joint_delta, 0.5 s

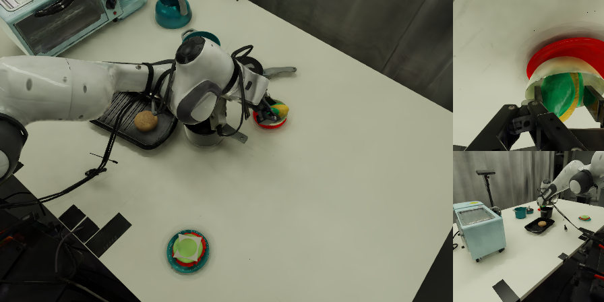R joints -25 83 -20 -43 3 159 31, 736 -532 40, 34 -48 -81, 82 58 0, 50. Camera 207 -657 845, 40 21 -89, 44 -90 -1

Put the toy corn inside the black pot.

R500500500500500500499457
